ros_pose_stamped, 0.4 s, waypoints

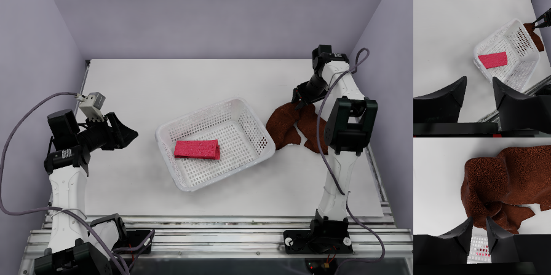R 485 -305 70, 15 1 -99, -92 -37 -15, 24. L 274 269 217, 74 -49 -45, -28 -84 46, 45. Camera -166 32 953, 50 0 -87, 0 -100 0
right_pose: {position: {x: 0.4847, y: -0.3050, z: 0.0700}, orientation: {x: -0.826, y: 0.558, z: -0.059, w: 0.048}}
right_gripper: {position: 0.0236}
left_pose: {position: {x: 0.2736, y: 0.2690, z: 0.2172}, orientation: {x: 0.852, y: -0.016, z: 0.442, w: 0.280}}
left_gripper: {position: 0.0445}

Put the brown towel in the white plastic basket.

right_pose: {position: {x: 0.4812, y: -0.3053, z: 0.0593}, orientation: {x: -0.827, y: 0.559, z: -0.046, w: 0.040}}
right_gripper: {position: 0.0000}
left_pose: {position: {x: 0.2794, y: 0.2679, z: 0.2352}, orientation: {x: 0.833, y: -0.050, z: 0.469, w: 0.288}}
left_gripper: {position: 0.0455}
